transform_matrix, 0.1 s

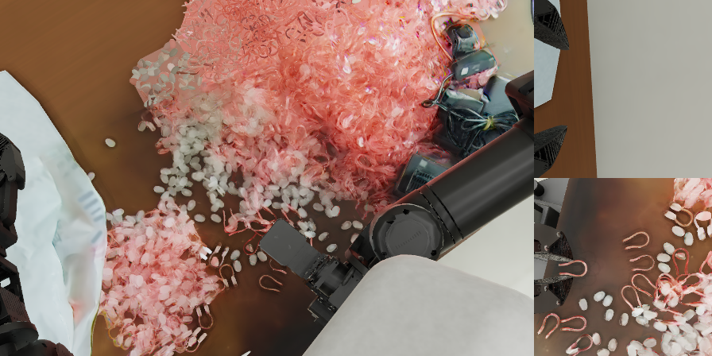R 153 -78 33, 1 0 -100, 27 -96 1, 18. L 590 218 268, 94 -16 -29, -16 -99 2, 92. Camera 186 20 1069, 17 -12 -98, -57 -82 0
right matrix: 0.964 0.267 0.007 0.153 0.267 -0.964 -0.004 -0.078 0.006 0.006 -1.000 0.033; gripper: 0.018
left matrix: 0.287 -0.162 0.944 0.590 -0.027 -0.987 -0.161 0.218 0.957 0.021 -0.288 0.268; gripper: 0.092

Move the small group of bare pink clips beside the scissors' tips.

right matrix: 0.986 0.165 -0.002 0.146 0.165 -0.986 -0.002 -0.078 -0.003 0.002 -1.000 0.026; gripper: 0.011
